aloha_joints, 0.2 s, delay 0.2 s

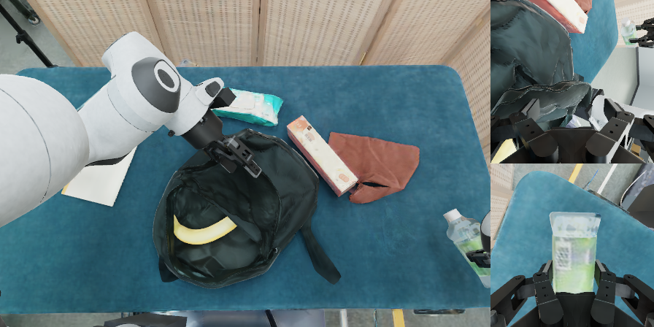R joints -24 -11 -19 -158 -6 148 64, 292 -505 138, 1 0 -100, -56 83 0, 52. L joints -28 5 18 -134 -50 109 3, 401 18 207, -36 -65 -67, -32 -59 74, 85. Camera 165 -9 841, 37 4 -93, 9 -100 0
[-0.486, 0.081, 0.311, -2.331, -0.866, 1.903, 0.056, 1.00, -0.418, -0.187, -0.325, -2.761, -0.103, 2.584, 1.120, 0.61]

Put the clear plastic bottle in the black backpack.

[-0.486, 0.081, 0.311, -2.331, -0.866, 1.903, 0.056, 1.00, -0.416, -0.201, -0.330, -2.767, -0.121, 2.569, 1.145, 0.15]
